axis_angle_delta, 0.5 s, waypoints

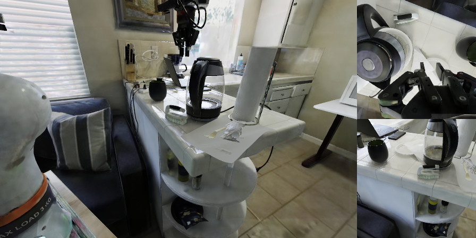R 618 2 575, -5 -2 -100, 18 98 -3, 30. Camera 26 -379 579, 75 51 -42, 57 -82 2

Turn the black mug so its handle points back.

position: 0.6 17.0 -8.0; rotation: -0.27 0.08 -0.96 38.8; gripper: 3.0
